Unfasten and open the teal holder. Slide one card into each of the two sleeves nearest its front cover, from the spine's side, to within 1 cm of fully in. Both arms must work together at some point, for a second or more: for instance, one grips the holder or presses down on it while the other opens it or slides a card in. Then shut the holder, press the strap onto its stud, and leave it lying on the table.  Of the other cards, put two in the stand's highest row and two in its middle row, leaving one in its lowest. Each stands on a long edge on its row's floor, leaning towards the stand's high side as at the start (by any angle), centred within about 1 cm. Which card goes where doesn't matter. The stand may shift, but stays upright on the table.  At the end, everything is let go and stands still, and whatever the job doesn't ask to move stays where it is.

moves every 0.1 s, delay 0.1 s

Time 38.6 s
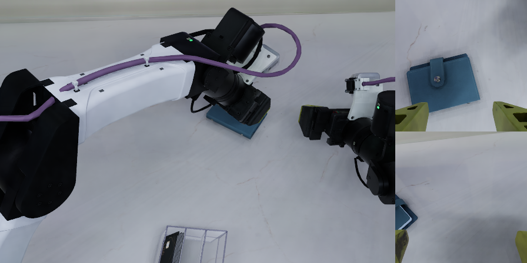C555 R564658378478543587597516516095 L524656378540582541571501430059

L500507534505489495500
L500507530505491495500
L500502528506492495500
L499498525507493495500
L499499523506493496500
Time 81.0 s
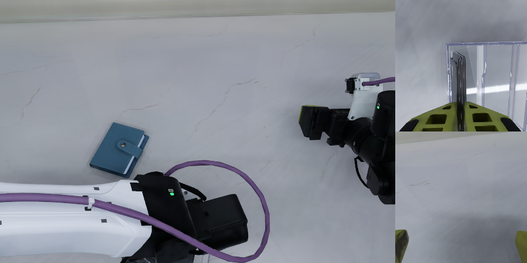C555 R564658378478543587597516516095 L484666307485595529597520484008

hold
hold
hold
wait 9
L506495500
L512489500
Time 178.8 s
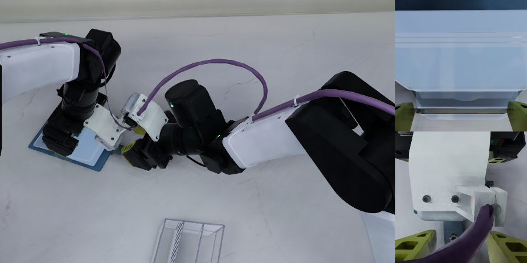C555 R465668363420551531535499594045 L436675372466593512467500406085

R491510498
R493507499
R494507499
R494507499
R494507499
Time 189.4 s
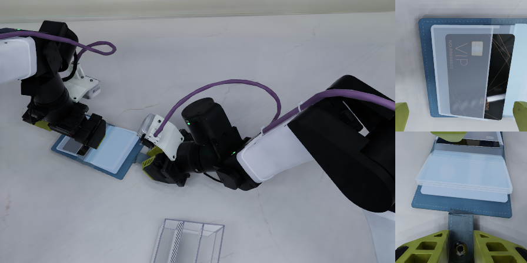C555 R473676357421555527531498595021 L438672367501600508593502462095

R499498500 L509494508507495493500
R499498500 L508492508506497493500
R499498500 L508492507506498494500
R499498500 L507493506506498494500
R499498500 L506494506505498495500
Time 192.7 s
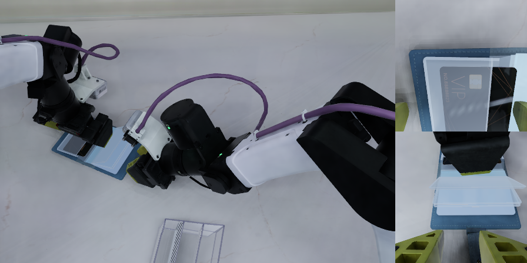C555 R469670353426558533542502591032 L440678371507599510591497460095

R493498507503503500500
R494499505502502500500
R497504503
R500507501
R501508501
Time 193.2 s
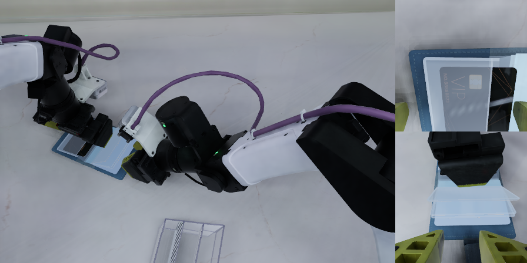C555 R467668355426557536544500590032 L440678372507599510591497459095

R500504500
hold
R499498500
R499498500
R499498500
R499498500
R499498500
L499502498498500500495
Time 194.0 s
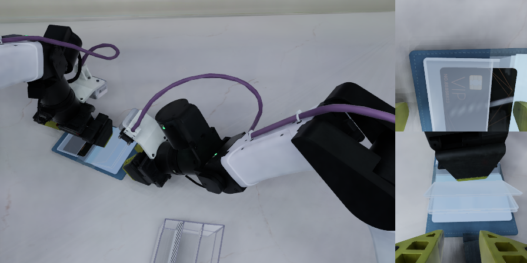C555 R467670355427558536544500590032 L440678372507599510591497459095

L499502497497500500495
L498502497497500500495
L498502496497501500495
L496502497497501500495
L495502497497500500495
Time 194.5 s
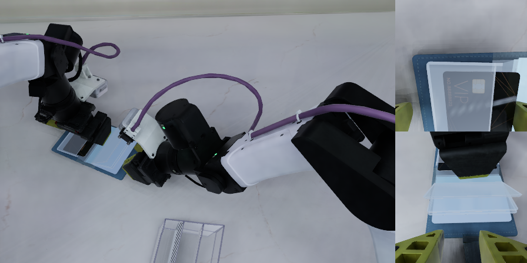C555 R467670355427557537544500590032 L440678373507599510591498459087

L494502496497500499495
L494502496498499499495
L495502495498499499495
L495502495498499500495
L496502495498499500495
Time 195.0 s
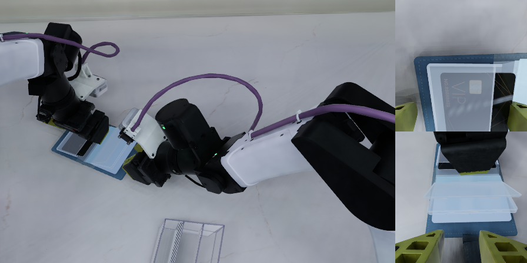C555 R467670355427557537544500590032 L440678373507599510591498458078

L496502495497499500495
L496502495498499500495
L496502495498499500495
L497502494498500500495
L498502494498500500495
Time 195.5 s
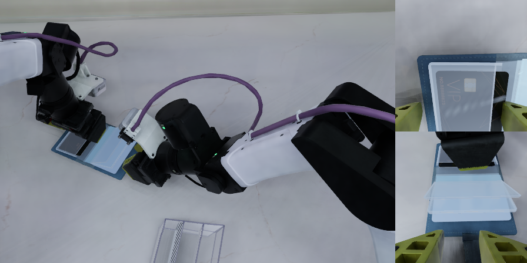C555 R467670355427557537544500590032 L439678373507599510591498459069

L499502494497500500495
L500502494498500500495
L501502494
L502501494
L502501494
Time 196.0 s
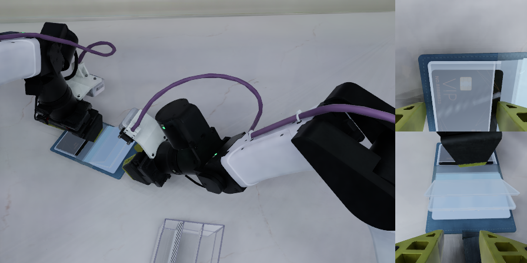C555 R467669355427557537544500590032 L438678373507599510591498459063

L502501494
R496497501 L501501494
R492493502501500502500 L501501494
R488492503 L501501494
R489494502 L502501494
R491498502500500501500 L502501494
R494506502 L501501494
R496511502 L501501494
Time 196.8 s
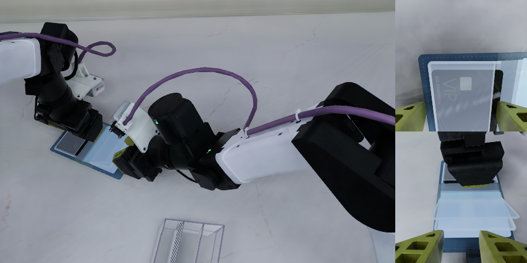C555 R463665356424553537544500590032 L438678373507599510591498459063

R495512503 L501501494
R494510503 L502502494
R495507502 L502501494
R498507501 L501501494
R499506501 L502501494
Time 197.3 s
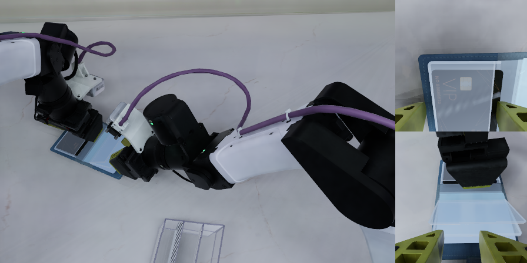C555 R461667357424554537544500590032 L438678373507599510591498459063

R500506501 L501501494
R500506501 L501501494
R500506501 L501501494
R500505501 L501501494
R500503500 L502501494
L502501494
L501501494
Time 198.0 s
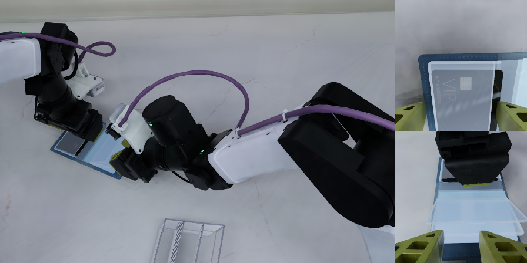C555 R461668357425555537544500590032 L438678373507599510591498459063

L501501494
L501501494
L501501494
R499502500 L502501494
R499503500 L502501494
R498504501 L501501494
R497504501 L501501494
R495504503 L502501494
R494503503500499500500 L502501494
R494503503 L501501494
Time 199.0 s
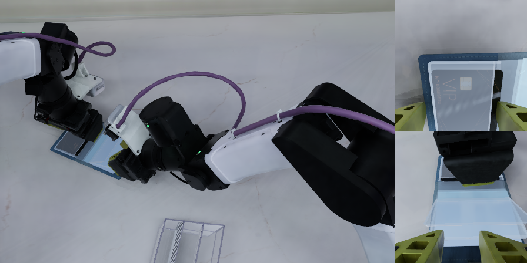C555 R460670357425555537544500590032 L438678373507599510591498459063

R495503502 L501501494
R495503502 L501501494
R495504501 L502501494
R496503500 L502501494
R499503499 L501501494
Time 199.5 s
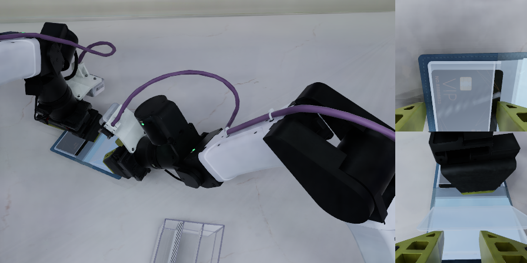C555 R457670359425554537544500590032 L438678373507599510591498459063

R501503499 L502501494
R501503499 L501501494
R501503499 L501501494
R501503499 L501501494
R502504498 L501501494
R502504498 L502501494
R502504499 L502501494
R502503499 L501501494
R501502499 L501501494
R501501500 L501501494
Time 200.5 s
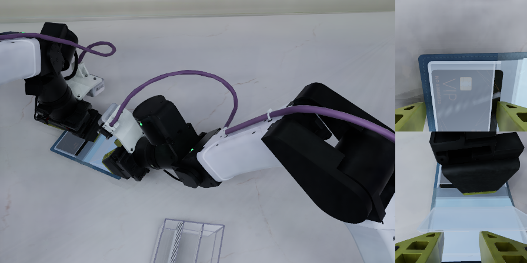C555 R457671359425555537544500590032 L438678373507599510591498459063

L501501494
L502501494
L502501494
L501501494498500500508
L502501494498500500508
L501501495498500500505
L500502496
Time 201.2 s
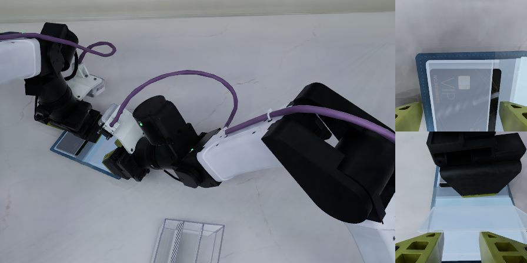C555 R457671359425555536544500590032 L439678373507599510591497459070

L500502496
L500501496
L500491496
L501480496
L500469496
L501458499
L502455494503500498500
L502454488507499496500
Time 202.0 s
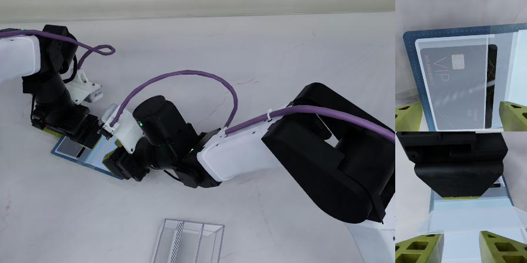C555 R457671359425555536544500590032 L438676367506600500591495459070

L502455479509499495500
L503457473509499494500
L503460475509498493500
L504463476509498493500
R495495503 L503465476509498493500
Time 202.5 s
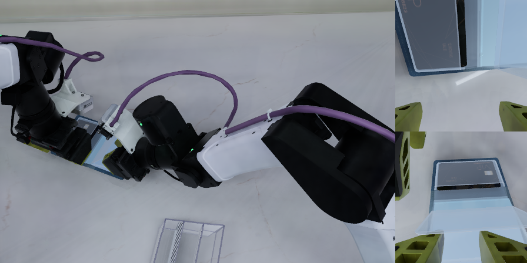C555 R457671359425555536544500590032 L437668352508600497591491460070

R490489505 L504465475509498493500
R485484507501501500500 L504466475508498492500
R481484508 L508463477507497490500
R481490506 L512460478506496487500
R482497505 L516457477504496485500
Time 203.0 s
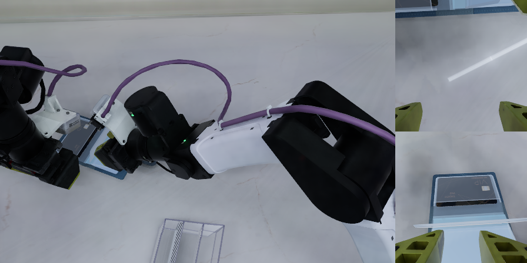C555 R453666361424554537544499590032 L437661336514599497591486461070

R482503506 L522463473503495483500
R480504508 L527470470501494481500
R482502506 L525478476501495482500
R483503505 L528479477501495481500
R482503505 L531479477501494479500
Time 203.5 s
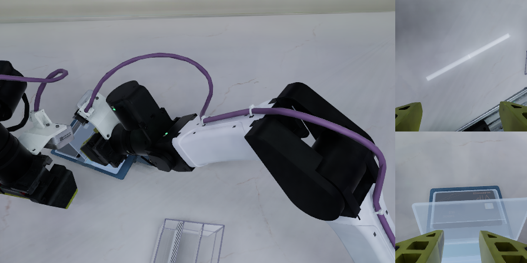C555 R446667364425555537544499590032 L443654322530595493589469467070

R484502505 L527480482503495482500
R487503504 L529478481502495480500
R489503503 L532478480502495478500
R490502502 L528480485502496481500
R496493499 L532479485502496480500
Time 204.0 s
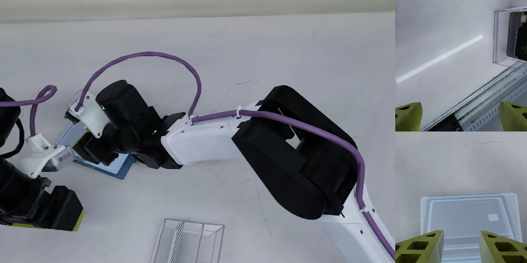C555 R441670366425555537543498590032 L451653309550586488583449477070

R502484496 L537478485502495478500
R515478490 L544479492502495479500
R527473484 L547478507505495481500
R533466482500501503500 L546478520507495483500
R532457487503501506500 L547479525507495484500
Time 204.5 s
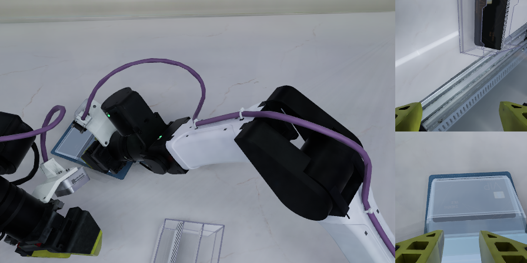C555 R447674362429561535543500590032 L461652301561577484576437484070

R532456490504501508500 L548480525507495484500
R531462490505501508500 L547479524507495484500
R533468491505501508500 L550479523506495484500
R534471491505500509500 L554478522506495483500
R532471491505500509500 L555477521507496483500
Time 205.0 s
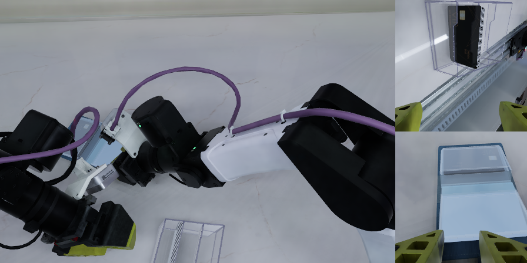C555 R462671354430563535545500589032 L474653303567572484571431489070

R531470491505499509500 L556475521507496482500
R529470491506498510500 L557472522507496482500
R527471490506498509500 L556472521507496482500
R517472494506498509500 L545471520508496483500
R513472495506497509500 L534473517509497485500
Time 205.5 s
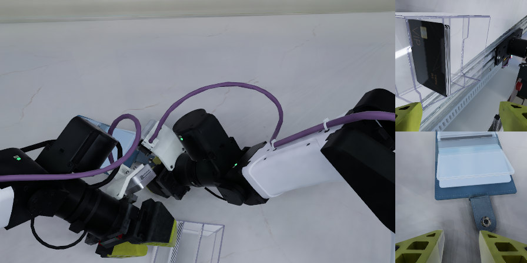C555 R477671348430562536546501589032 L489654304573567484567426494070

R511473496506497509500 L526475515510498487500
R514476496506498508500 L523478511510499488500
R511476497505498507500 L521480510510499489500
R508476498505498507500 L520479511511499490500
R506475499505498507500 L520477513511499490500
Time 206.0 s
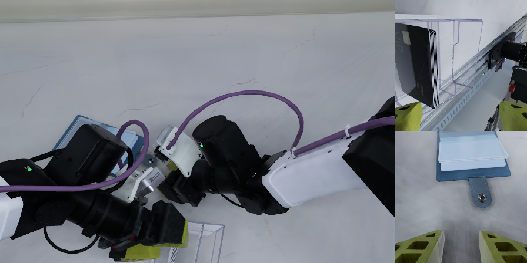C555 R483671346430561536546501589032 L493655304575564485564423497070

R506477498505498507500 L520477513511500490500
R507478498505498507500 L519477513511500490500
R507479498505498507500 L519479512511500490500
R505478499505498507500 L518478512511500490500
R502477501505498507500 L518477513511500490500
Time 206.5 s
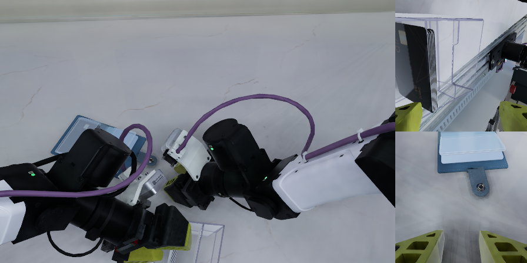C555 R487671344429561536546501589032 L494656303575564485564423497070

R499476502505498507500 L518475514511500490500
R498477502505498507500 L518475514511500490500
R498478502505498506500 L517475513510500490500
R499478502505498506500 L517475513510500490500
R498481502504499506500 L516476513510500490500
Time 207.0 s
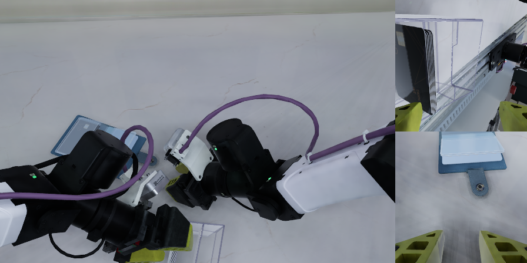C555 R487669344428559536545500589032 L495656303576564486564423496070

R499488501503499504500 L514478512509500491500
R499497500 L511480511508500493500
L508483508506500494500
L505488505504500496500
L502495501
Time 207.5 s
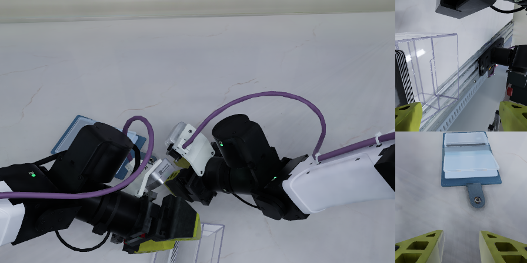C555 R487664345425554537544500590032 L498651307580559491558419490070

hold
hold
hold
hold
R508501510 L500506500499501502460
R516501519 L501510500498502503460
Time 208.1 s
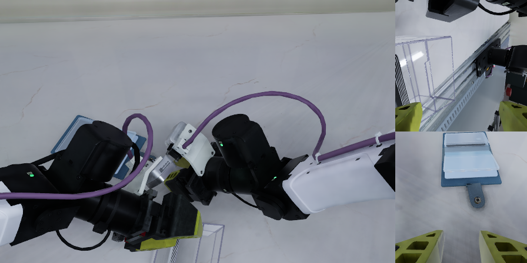C555 R487664345425554537544500590032 L498650307581558491557419489061

R522502527 L502515500498503504460
R522502527 L502521498497504506468
R511502515498497499500 L502523497497504506478
R501503506498496499500 L502522497498505506500
R494505498497496498500 L502521498498505505500
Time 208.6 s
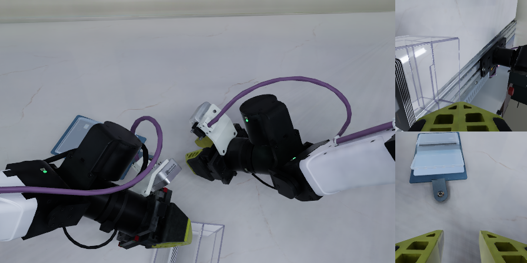C555 R496663356426553541548498588032 L500654307579561488560420491000

R494506497497496498500 L502521499498505505500
R494506498497497498500 L499519498499504505500
R494506499497498498500 L497517498499503504500
R496506499497499498500 L493514498500503503500
R498508497497499498500 L490515499500502503500
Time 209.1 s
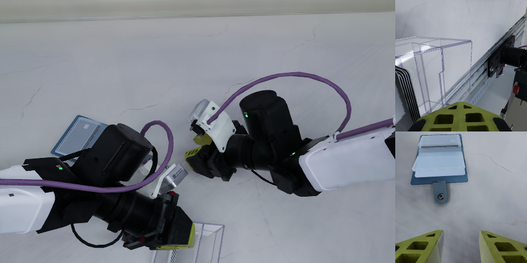C555 R496663356425553539546498589032 L501658307576563485562423490000

R499506496 L488517500500501503500
R498503497 L486519498500501504500
R498500499 L483521499499500504500
R498498500 L481523498499500505500
R499498500 L481521499499499504500
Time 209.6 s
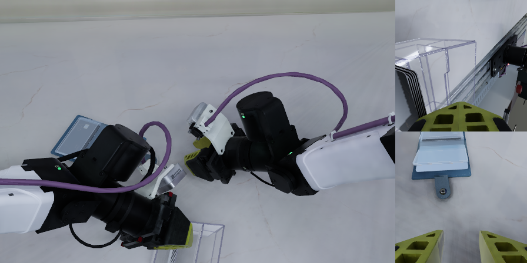C555 R495665355425555537545500589032 L499659308576564486563423488000

R499499500 L481518498500499503500
L480514499
L480509499502498501500
L480506499502498500500
L479508497502498501500
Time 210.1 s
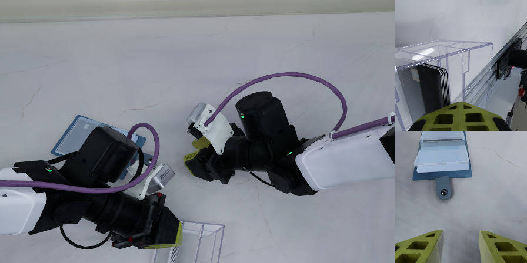C555 R495665355425555537545500590032 L495661309576564489563424489000

L480510498501498501500
L480511498501498502500
L482506497501497501500
L485500497501497499500
L487501496
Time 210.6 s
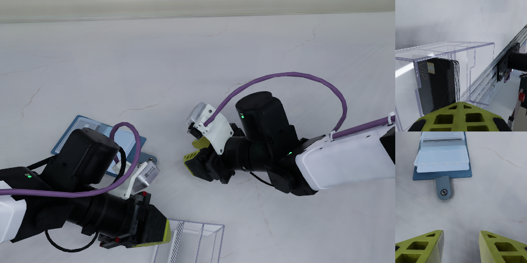C555 R495665355425555537545500590032 L491659310577563495562423488000

L489503495499498500500
L490506493497498501500
L491505492497498501500
L492503493497497500500
L492503494496497500500
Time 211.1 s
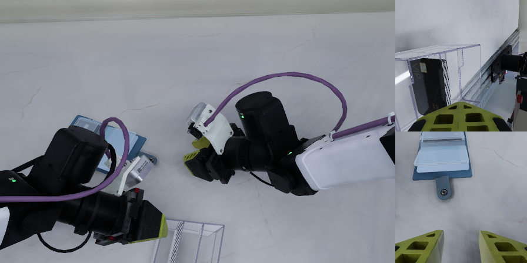C555 R495665355425555537545500590032 L490655311580560499559421485000

L492505494496497501500
L492508494496498502500
L492511494495498502500
L492513494495499503500
L492514494495499503500
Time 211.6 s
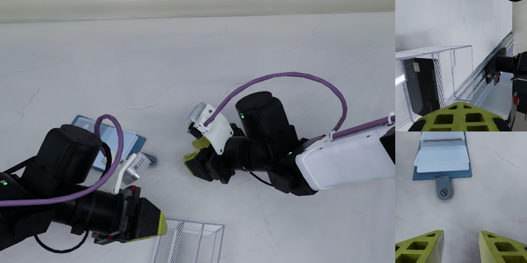C555 R495665355425555537545500590032 L490653311581558501558420485000

L492514494495499503500
L493512495495499503500
L495508497497499502500
L497504498
L498503497
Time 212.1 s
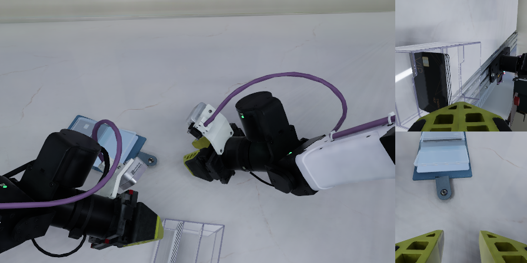C555 R495665355425555537545500590032 L488655310580560501559420488000

L499502498
hold
hold
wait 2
L510501498497503501500
L520502495495506502500
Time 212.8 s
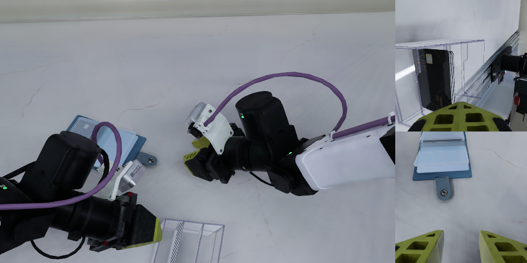C555 R495664355425555537545500590032 L488656309580560500560421489000

L529503494493508503500
L536497495495510502500
L532498498497508501500
L527502499497507502500
L516504500498505502500
